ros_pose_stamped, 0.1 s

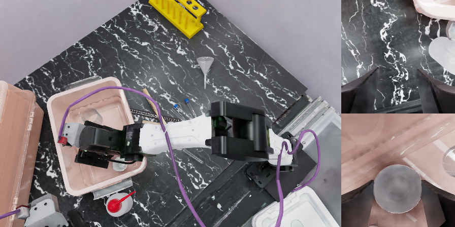R 394 100 34, 55 49 -68, 65 -76 -1, 66. L 231 245 133, 54 -15 -83, -26 -97 0, 57. Camera 152 6 776, 23 -20 -95, -66 -76 1
right_pose: {position: {x: 0.3943, y: 0.1003, z: 0.0338}, orientation: {x: -0.860, y: -0.314, z: -0.375, w: 0.145}}
right_gripper: {position: 0.0658}
left_pose: {position: {x: 0.2308, y: 0.2454, z: 0.1333}, orientation: {x: 0.948, y: -0.125, z: 0.290, w: 0.038}}
left_gripper: {position: 0.0568}

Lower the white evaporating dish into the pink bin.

right_pose: {position: {x: 0.4017, y: 0.0986, z: 0.0347}, orientation: {x: -0.856, y: -0.311, z: -0.388, w: 0.143}}
right_gripper: {position: 0.0545}
left_pose: {position: {x: 0.2305, y: 0.2459, z: 0.1340}, orientation: {x: 0.948, y: -0.124, z: 0.290, w: 0.037}}
left_gripper: {position: 0.0573}
